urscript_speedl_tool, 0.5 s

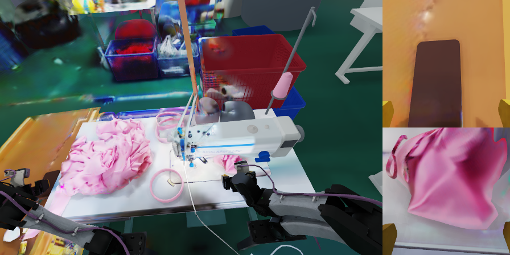R 186 787 341, -12 60 79, 99 -1 15, 92. L -777 819 316, -6 73 68, 99 -6 16, 89. Camera 907, -2 78 62, 100 3 0

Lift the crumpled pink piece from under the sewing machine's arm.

speedl(in_tool([-0.001, 0.000, 0.007, -0.01, 0.01, 0.00]), a=5) # right
rq_move(1) # right
speedl(in_tool([0.078, 0.033, -0.037, 0.01, 0.00, -0.02]), a=5) # left
rq_move(8) # left
